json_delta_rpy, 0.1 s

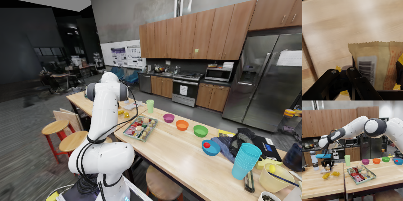R 492 530 137, -13 5 -99, 39 92 0, 49. Camera -127 -335 701, 75 49 -44, 52 -85 -5

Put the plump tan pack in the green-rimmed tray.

{"arm": {"position": {"x": 0.2, "y": 0.0, "z": -0.4}, "grip": 0.10}}
